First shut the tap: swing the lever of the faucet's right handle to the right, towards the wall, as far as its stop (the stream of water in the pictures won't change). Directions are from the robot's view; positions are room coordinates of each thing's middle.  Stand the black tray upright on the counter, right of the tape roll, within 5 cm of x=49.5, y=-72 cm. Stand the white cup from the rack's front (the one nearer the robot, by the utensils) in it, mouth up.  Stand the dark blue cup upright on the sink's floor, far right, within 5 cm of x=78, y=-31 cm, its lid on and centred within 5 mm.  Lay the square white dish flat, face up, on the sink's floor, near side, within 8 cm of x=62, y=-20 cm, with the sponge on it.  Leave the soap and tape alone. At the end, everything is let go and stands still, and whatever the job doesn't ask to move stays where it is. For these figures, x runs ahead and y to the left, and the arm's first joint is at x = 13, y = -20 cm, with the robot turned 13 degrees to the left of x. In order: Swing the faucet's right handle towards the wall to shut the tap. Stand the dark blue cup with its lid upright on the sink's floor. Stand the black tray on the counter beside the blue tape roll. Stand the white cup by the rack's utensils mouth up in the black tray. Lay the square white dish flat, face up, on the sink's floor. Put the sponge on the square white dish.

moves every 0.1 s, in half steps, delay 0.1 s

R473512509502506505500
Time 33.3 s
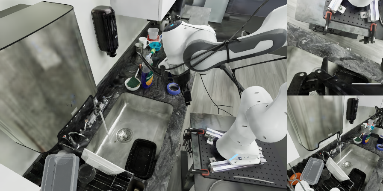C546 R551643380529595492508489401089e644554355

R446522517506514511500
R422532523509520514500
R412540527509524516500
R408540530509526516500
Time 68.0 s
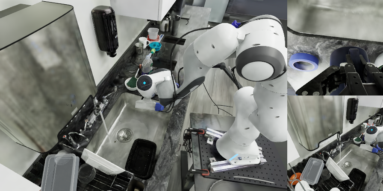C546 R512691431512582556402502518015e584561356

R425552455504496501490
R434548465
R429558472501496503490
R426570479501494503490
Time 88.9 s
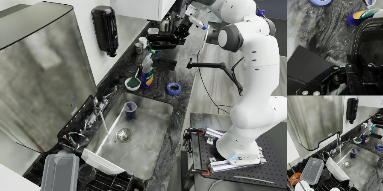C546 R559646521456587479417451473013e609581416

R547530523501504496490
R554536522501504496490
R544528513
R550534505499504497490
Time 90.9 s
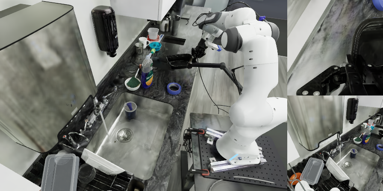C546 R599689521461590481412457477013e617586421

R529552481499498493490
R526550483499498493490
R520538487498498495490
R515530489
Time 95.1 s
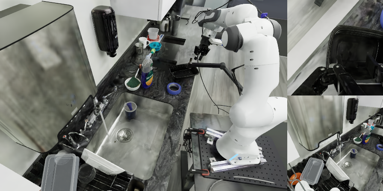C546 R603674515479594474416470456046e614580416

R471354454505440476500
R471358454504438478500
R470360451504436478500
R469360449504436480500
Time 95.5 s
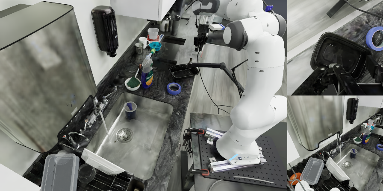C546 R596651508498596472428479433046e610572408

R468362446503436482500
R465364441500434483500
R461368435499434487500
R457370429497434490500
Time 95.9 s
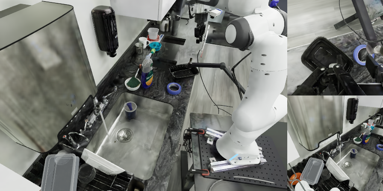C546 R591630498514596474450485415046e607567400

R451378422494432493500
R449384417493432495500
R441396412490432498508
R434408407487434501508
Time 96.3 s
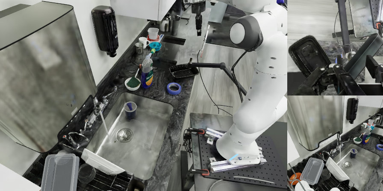C546 R582611484524594476477482404048e606562392

R419424405484434502513
R409436405482434501507
R395452408482434501511
R386464409480436501506
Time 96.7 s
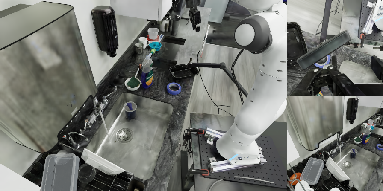C546 R569600467530592475506472404063e604560386

R381480409480436501510
R380492411480438501505
R380508411482438501508
R381518409482438501500
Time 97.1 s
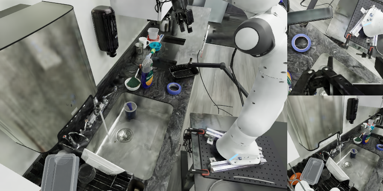C546 R552597449537590475533463413074e599560382

R384530402482438501507
R388536397482440501500
R395544391482440501506
R401550387482440501500
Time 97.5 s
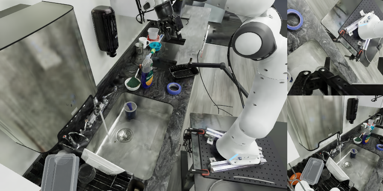C546 R535600432543588479555456429082e594561378

R405556382483440504506
R407560381483440504500
R409564377484440507505
R410568374484440509500
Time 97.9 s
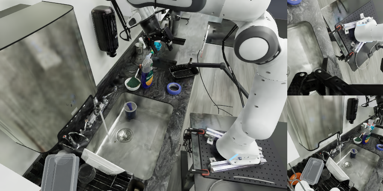C546 R523606413550586485571450451088e590561373

R413570373485440511500
R416570370485440511500
R422570367484438513500
R424568366484438513500
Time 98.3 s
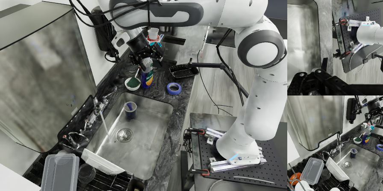C546 R511615392551586494583450476088e588561368

R428568363485436516500
R430568362487436516500
R435568362486436518500
R438566363488436519500
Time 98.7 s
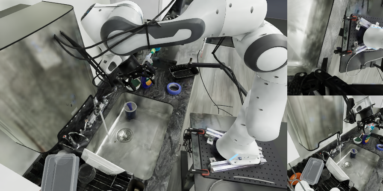C546 R502623371546589502589454504088e586560362

R441562369489434522500
R444560372489434522500
R448558376491434522500
R452556377492434525500
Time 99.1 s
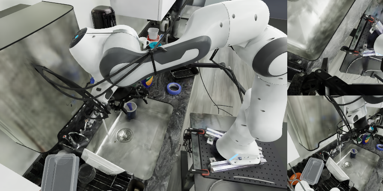C546 R495632349537592509587462532088e586560357

R454552378494434526500
R458550378493434527500
R460546379493434527500
R464544380493436529500
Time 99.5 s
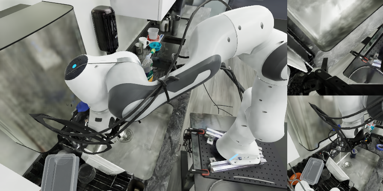C546 R489639330523596514577473558088e586560353

R465542383494436530500
R467542383494436530500
R470540382494436532500
R470540380494436532500
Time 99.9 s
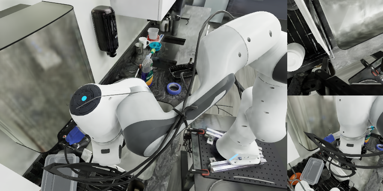C546 R484646311506599514561485578088e588559349

R473538379494436532500
R475536378494436532500
R476534376494436532500
R477534374493438534500
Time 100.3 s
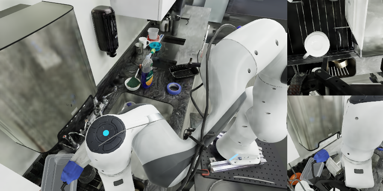C546 R480651293488599510538495592088e588559346

R483526409495454524500
R490518444496470516500
R491510473497480507500
R488504487498486506500
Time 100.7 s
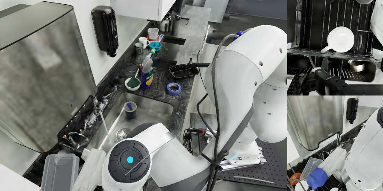C546 R480654284479598506524499597088e589559345

R489504489498488506500
R489504489498490506500
R493504491499492504500
R496504494
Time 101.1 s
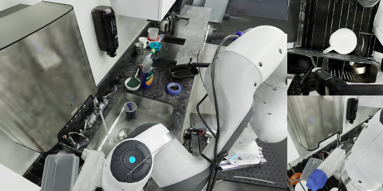C546 R479654283476597505520500598088e589559345

R500502496
hold
hold
hold
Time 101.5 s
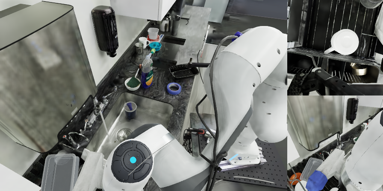C546 R478654282476597504519501598088e588560345

hold
R495512502503500514500
R488526504504500527500
R487540506506502539500
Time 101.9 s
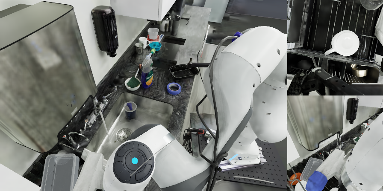C546 R476655282471596504517501599088e588560345

R490546509509506542500
R491550512508506544500
R487550510507506546500
R484554507505508536500
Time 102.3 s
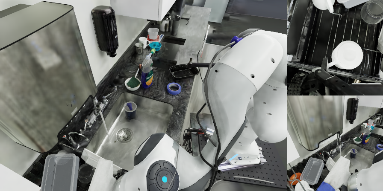C546 R474664283450586509516499599088e588560344

R481558503501508524500
R478554500499508514500
R479536498496506509500
R477528497498506506500
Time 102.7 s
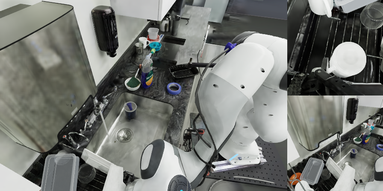C546 R473673284442581511517499599088e585562343

R475520497496506505500
R474518494498506506500
R476518495496506505500
R479514494497506503500
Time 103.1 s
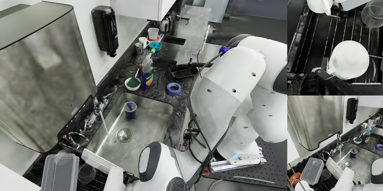C546 R472677284442581511518499598088e582563343

R478512496497506503500
R476510495499506504500
R476512495498506506500
R478512496498506506500
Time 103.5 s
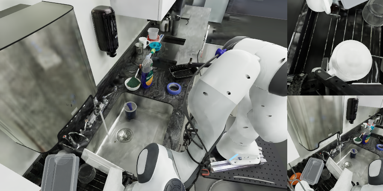C546 R471679284442581511518499598088e580564342

R480508496499506504500
R483502495499506504500
R483498495499504504500
R484496496499504504500
